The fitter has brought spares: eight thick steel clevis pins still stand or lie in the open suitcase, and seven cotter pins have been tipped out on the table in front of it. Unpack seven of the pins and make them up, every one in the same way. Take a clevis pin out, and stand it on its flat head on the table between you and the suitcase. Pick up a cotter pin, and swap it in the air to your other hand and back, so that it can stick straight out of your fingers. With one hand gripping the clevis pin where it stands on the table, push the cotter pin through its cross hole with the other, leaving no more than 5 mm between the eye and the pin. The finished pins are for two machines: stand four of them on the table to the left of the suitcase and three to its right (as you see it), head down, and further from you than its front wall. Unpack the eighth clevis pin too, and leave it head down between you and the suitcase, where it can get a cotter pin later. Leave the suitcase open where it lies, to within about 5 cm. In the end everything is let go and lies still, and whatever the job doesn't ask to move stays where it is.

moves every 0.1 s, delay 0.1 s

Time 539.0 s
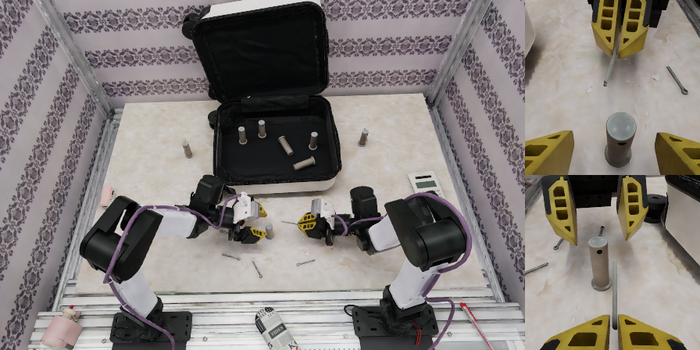C557 R513730357405528516516499599003 L492729357591543499500498400051

R491500496499495500498 L506512497
R491500496499496500498 L504510497
R491498497500496500498 L502508497
R492498498500497500498 L501507497
R492498499 L500507497
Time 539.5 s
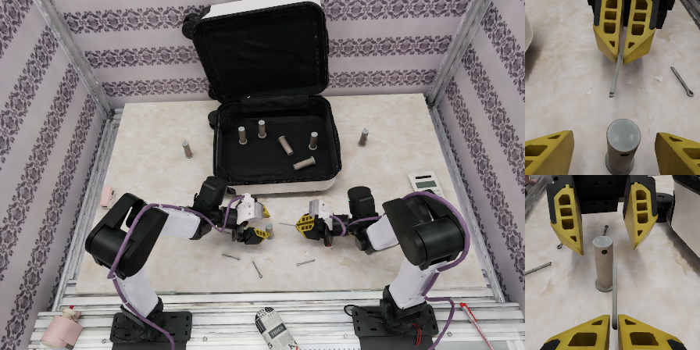C557 R512731356405529513514499599003 L494731357591542499500498400051

R493498500 L500507496
R493498500 L499506497
R493497501 L499504499500499501460
R493497501 L500501500500499500460
R494497501 L500501500500500500469
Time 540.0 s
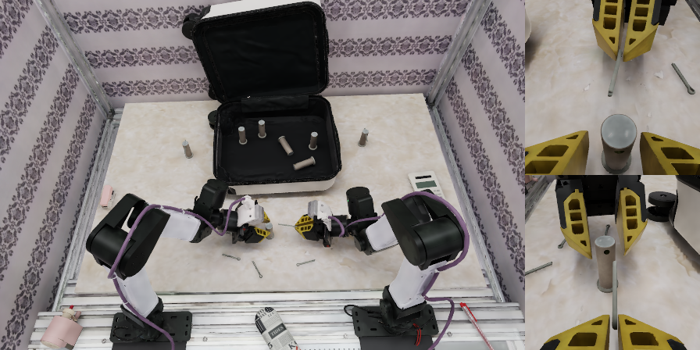C557 R511731356405529513513499599003 L494732356590543501502498400025

R494496501 L500501500500500500481
R495497501 L500500500500500500481
R497498500 L500501500500500500481
L500504500500500501490
L500507500500500503490
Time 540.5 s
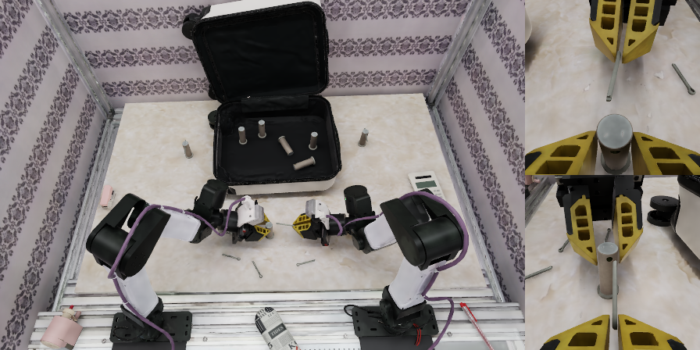C557 R510730356405528512512499599003 L494732356590543501502498400020

L500507499500500503490
L499507499499500503490
L499507499499500503490
L499507500499500503490
L499507499499500503490
L499507500499500503490
L499507500499500503490
L499507499499500503490
L499507500499500503490
R499501499 L499507500499500503490
R498502498 L499507499499500503490
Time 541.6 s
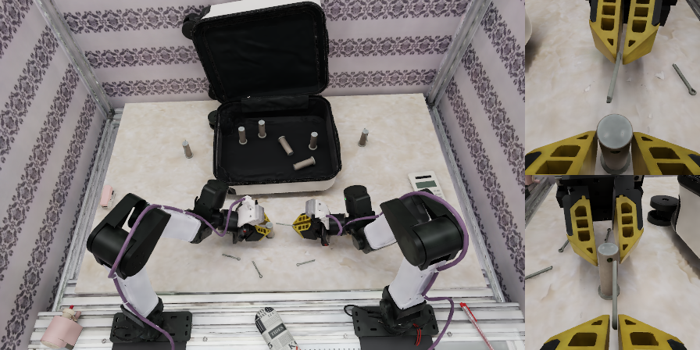C557 R510730356405529512512499599003 L494732356590543501502499400020

R497502498 L499507500499500503490
R496502499 L499507500499500503490
R498502500 L499507500499500503490
R499501502 L499507499499500503490
R500500503 L499507500499500503490
